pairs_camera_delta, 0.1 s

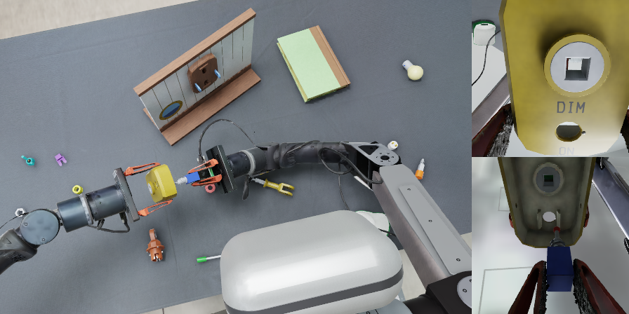R -84 42 811, -74 21 -64, 33 94 -7, 18. L -155 55 775, 85 -29 44, -35 -94 5, 72. Camera 1029, 0 -27 -96

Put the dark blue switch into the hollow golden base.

R: grip=-18 | L: position x=+13 y=+0 z=+5 rotation rx=-0.5 ry=+0.8 rz=+1.0 grip=-20
